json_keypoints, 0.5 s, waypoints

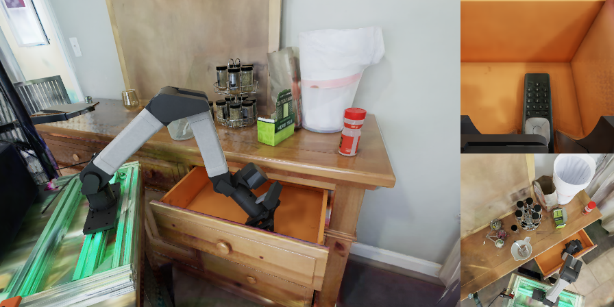R 442 -138 -226, 52 -48 -70, -68 -73 0, 60. Camera 207 -587 340, 25 85 -47, 95 -32 -7
{"arm": {"points": [379.3, -80.3, -141.6, 468.7, -109.2, -226.2, 414.5, -167.5, -226.1]}}

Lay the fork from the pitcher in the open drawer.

{"arm": {"points": [313.5, -62.4, 35.6, 404.1, -52.8, -52.2, 371.5, -125.9, -57.2]}}
